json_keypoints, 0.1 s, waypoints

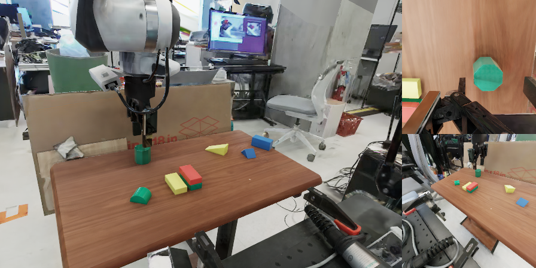R 690 131 62, -1 0 -100, 100 4 -1, 68. Camera 121 301 339, 78 -47 -40, -49 -87 8
{"arm": {"points": [690.9, 131.4, 181.6, 645.9, 129.3, 62.0, 733.6, 132.7, 61.1]}}

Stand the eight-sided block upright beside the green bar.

{"arm": {"points": [685.1, 131.3, 149.6, 641.3, 129.7, 29.5, 729.2, 132.6, 29.6]}}
